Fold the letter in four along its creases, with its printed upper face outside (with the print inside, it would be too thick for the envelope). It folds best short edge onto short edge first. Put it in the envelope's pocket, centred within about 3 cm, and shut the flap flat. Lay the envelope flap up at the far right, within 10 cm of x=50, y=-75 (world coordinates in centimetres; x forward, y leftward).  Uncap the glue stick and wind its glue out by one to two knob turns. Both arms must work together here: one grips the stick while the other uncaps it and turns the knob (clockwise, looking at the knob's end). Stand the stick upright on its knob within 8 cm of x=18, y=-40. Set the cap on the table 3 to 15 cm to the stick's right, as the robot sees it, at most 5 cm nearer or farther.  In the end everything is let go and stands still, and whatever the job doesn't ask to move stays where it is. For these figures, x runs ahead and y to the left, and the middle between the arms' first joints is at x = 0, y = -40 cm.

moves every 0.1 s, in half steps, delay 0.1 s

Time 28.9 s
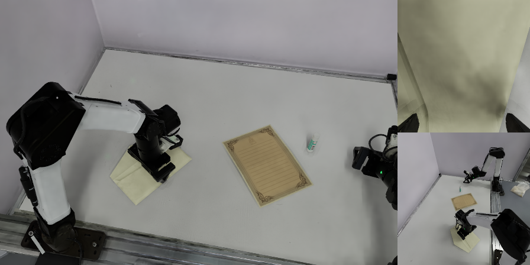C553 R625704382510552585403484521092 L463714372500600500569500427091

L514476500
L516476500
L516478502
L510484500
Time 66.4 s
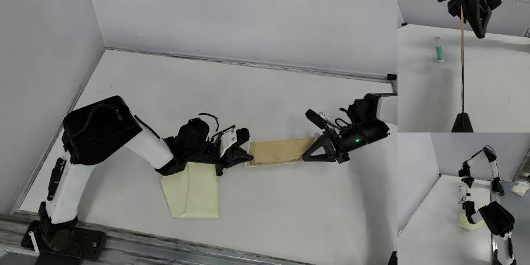C553 R566685364413547485480438424000 L535692370596527504504500400001

hold
hold
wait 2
R501502528
R502500558
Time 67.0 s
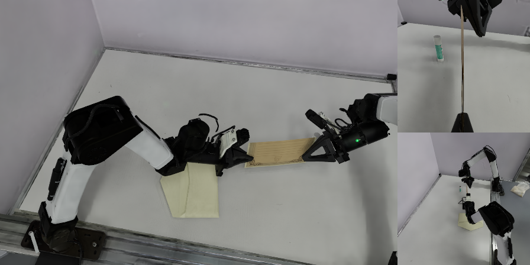C553 R566685364413547485480438424000 L535693370596527504504500400001

R502500562
R490508576
R478514569
R458510577
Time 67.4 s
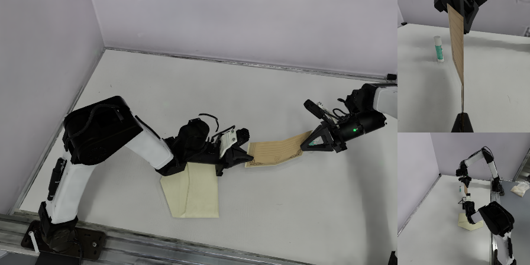C553 R566683374413547486479440423000 L535693370596527504504500400001

R442510574
R423510554494500500500
R413508544
R411510526
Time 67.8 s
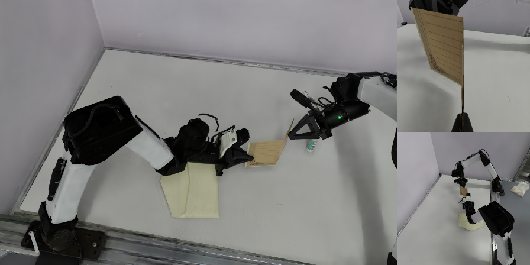C553 R556684382414548484480439424000 L535693370596527504504500400001

R415508518
R434506514502506504500
R450502503502506506500
R462490499506506506500
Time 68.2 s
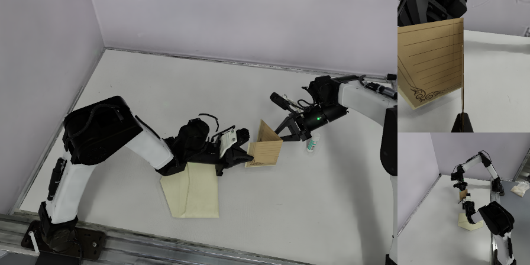C553 R545687380415549481479435427000 L535693370596527504504500400001

R468482495510504506500
R470478497510502508500
R474482497510500506500
R480488497510502506500
